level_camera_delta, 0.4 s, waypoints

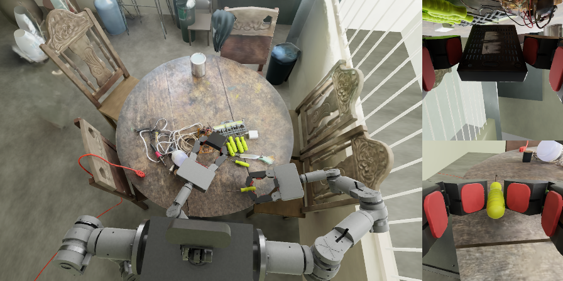R 205 1254 257, -93 34 -13, -13 2 99, 2. L 35 1206 513, 43 24 87, -87 -15 48, 74. Camera 1317, 1 91 41, 100 -1 0

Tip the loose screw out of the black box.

R503498501500501498498 L499499505492500499488
